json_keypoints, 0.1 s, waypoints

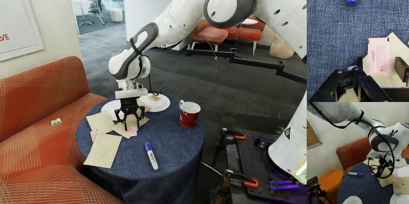R 601 -96 13, -24 44 -87, 89 46 0, 55. Camera 374 494 579, 18 -81 -56, -97 -22 2
{"arm": {"points": [629.1, -149.1, 116.7, 567.8, -113.5, 12.9, 633.9, -78.9, 12.6]}}

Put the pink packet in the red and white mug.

{"arm": {"points": [627.5, -149.0, 115.6, 566.7, -112.9, 11.8, 632.5, -78.5, 11.7]}}
